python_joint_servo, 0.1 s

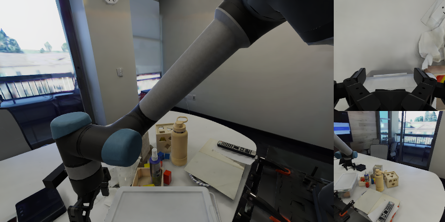R joints -158 -47 92 -135 -90 -11, 570 376 146, 0 0 -100, 54 -84 0, 85. Camera 229 449 563, 59 -72 -36, -78 -63 -2
arm.servo_j([-2.757, -0.813, 1.601, -2.361, -1.568, -0.188])
arm.gripper.move(0.085)

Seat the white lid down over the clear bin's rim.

arm.servo_j([-2.756, -0.807, 1.597, -2.364, -1.568, -0.187])
